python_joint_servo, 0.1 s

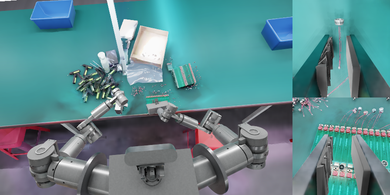R joints 136 -81 -142 -86 -4 85 55, 528 -77 87, 77 14 -62, 15 -99 -4, 17. L joints 40 86 -38 -62 -35 101 42, 512 194 12, 0 0 -100, -98 18 0, 12. Camera -105 10 1381, 46 -2 -89, -8 -100 -2
right.servo_j([2.378, -1.421, -2.486, -1.497, -0.062, 1.479, 0.963])
right.gripper.move(0.017)
left.servo_j([0.695, 1.503, -0.669, -1.079, -0.618, 1.767, 0.739])
left.gripper.move(0.012)

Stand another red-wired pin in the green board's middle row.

right.gripper.move(0.018)
left.servo_j([0.696, 1.503, -0.670, -1.077, -0.616, 1.766, 0.734])
left.gripper.move(0.001)
